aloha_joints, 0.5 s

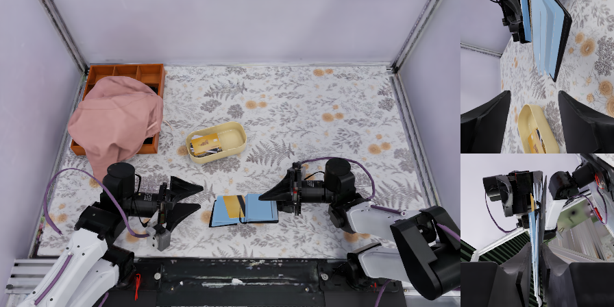R joints 23 73 13 44 -62 107, 157 -61 165, 9 99 -13, -52 -7 -85, 10. L joints -19 37 20 -13 70 87, 148 104 182, -1 -98 -19, -50 17 -85, 52. Camera -173 8 964, 50 2 -87, 1 -100 -2
[-0.337, 0.646, 0.355, -0.233, 1.217, 1.525, 0.61, 0.398, 1.277, 0.223, 0.759, -1.077, 1.864, 0.12]

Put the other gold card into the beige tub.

[-0.342, 0.639, 0.337, -0.233, 1.231, 1.529, 0.62, 0.398, 1.277, 0.223, 0.759, -1.077, 1.864, 0.00]
